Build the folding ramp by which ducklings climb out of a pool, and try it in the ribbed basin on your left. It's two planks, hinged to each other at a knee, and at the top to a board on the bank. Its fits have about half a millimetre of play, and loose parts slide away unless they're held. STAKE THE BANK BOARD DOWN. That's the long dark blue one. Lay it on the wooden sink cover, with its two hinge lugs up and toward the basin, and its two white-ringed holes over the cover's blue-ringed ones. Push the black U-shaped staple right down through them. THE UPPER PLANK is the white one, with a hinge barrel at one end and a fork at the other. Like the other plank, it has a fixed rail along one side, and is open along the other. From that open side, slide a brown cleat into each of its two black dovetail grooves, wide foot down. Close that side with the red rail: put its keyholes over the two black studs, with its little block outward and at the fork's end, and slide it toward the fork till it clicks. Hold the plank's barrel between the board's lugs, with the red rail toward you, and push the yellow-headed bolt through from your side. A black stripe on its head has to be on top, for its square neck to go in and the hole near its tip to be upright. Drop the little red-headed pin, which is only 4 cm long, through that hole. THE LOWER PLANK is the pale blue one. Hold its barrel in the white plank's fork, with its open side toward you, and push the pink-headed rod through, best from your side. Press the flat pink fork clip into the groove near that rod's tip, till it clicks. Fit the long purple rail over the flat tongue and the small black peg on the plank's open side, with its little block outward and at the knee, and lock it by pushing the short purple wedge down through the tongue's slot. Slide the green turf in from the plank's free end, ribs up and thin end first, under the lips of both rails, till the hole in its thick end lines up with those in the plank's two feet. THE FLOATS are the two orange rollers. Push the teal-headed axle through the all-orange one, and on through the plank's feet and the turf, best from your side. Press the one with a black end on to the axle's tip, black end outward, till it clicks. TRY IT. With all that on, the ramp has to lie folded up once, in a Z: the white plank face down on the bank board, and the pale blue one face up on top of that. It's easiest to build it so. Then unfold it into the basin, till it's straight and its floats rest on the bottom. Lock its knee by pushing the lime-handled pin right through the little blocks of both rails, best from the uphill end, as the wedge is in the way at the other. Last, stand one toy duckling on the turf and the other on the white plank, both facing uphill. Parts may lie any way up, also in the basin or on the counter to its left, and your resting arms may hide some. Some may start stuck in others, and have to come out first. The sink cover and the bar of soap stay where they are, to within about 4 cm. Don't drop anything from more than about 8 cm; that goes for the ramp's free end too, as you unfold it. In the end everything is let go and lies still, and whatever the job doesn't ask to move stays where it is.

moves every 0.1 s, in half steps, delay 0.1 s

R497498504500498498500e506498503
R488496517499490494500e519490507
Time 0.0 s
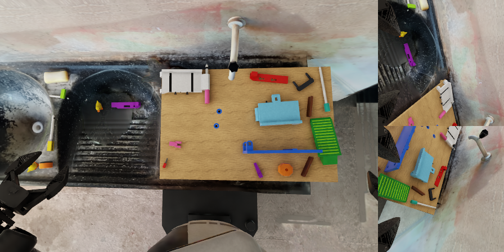C581 R614657250469559575592500538092e603667155 L396660252535558574591496460093e407670155

R472494533498478486500e540476515
R458494543495468479500e556464521
R443498549491462475500e569452529
R429504551490454470500e576440538
R415514545488448470500e577428544
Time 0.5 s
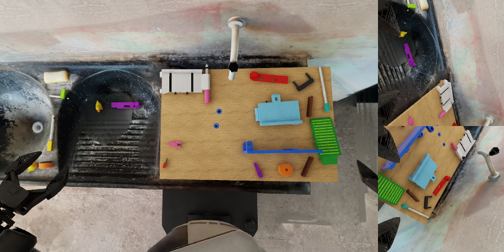C581 R604655260463567564579487560092e614660160 L396660252535558574591496460093e407670155

R410528537486448470500e572418550
R408540524484446470500e567410555
R408552506480446469500e561404560
R418562491478450471500e548400563
R428568476477454473500e538400564
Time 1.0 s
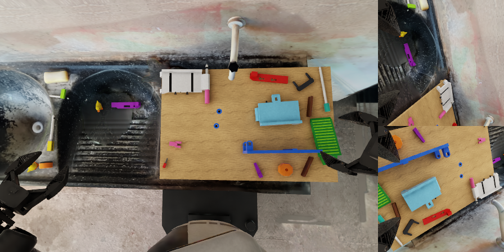C581 R579665266460586531533482593092e631636175 L396660252535558574591496460093e407670155

R444570464477460477500e524406560
R459568458477466479500e515414556
R473560456478472481500e507424551
R483548461482478485500e502438543
R492536471487484490500e500454530
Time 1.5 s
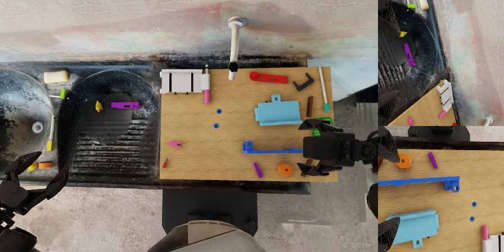C581 R569680258470595506505495600092e636616188 L396660252535558574591496460093e407670155

R499522480493492493500e498476516
R499510490e499490508
R500504498
hold
hold
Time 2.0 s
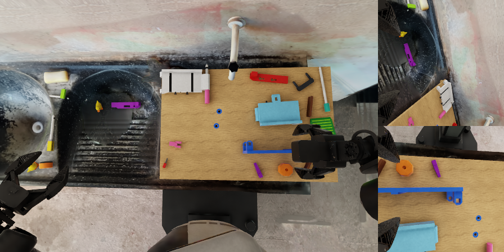C581 R568684254474597500499499600092e636611191 L396660252535558574591496460093e407670155

hold
hold
R500500500500500500460
R500500500500500500460
R500500500500500500460
R500500500500500500460
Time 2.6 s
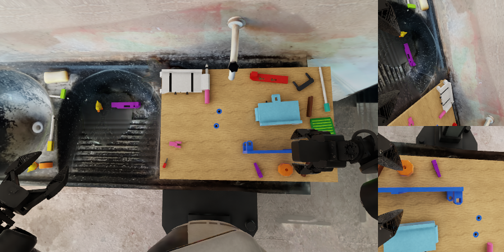C581 R568684254474597500499499600055e636611192 L396660252535558574591496460093e407670155

R500500500500500500471
R500500500500500500481
R500500500500500500492
hold
hold
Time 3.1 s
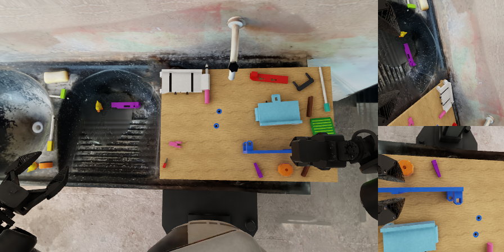C581 R568684254474597500499499600026e636611192 L396660252535558574591496460093e407670155

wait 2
R494510499
R488520498
R488526496498498502500
R488528496
R488528496
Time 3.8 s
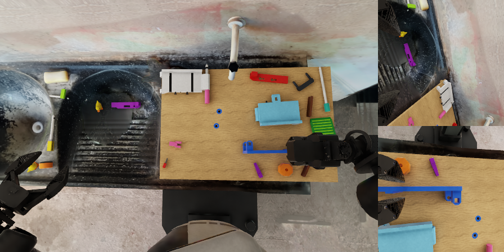C581 R566688255473596501499499600026e636608194 L396660252535558574591496460093e407670155

R488528496
R490522497
R495520495
R494522497
R495514495
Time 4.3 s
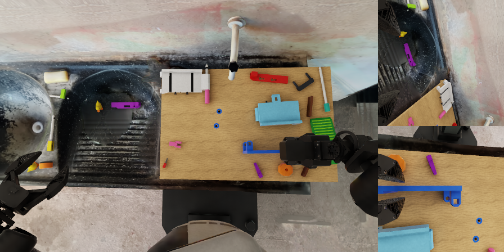C581 R564693255473596500499499600026e635606197 L396660252535558574591496460093e407670155

R499506496
R498502498500500500473
R498502498500500500473
R498500498498500500483
R500500498498500500491
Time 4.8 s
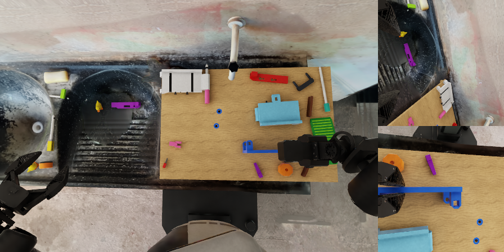C581 R563694254473596500499500600010e635605198 L396660252535558574591496460093e407670155

R500500500500500500491
R500500500500500500491
R500490500
R500478500
R499454504
